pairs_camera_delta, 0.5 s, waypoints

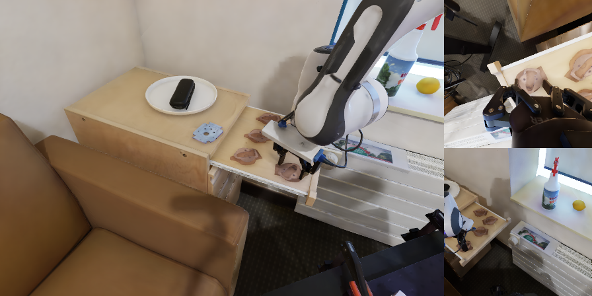R 200 62 710, -5 73 68, -68 -53 51, 70. Camera 492, 5 -73 -68

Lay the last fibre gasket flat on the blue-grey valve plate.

position x=+0 y=+2 z=+4 grip=-25
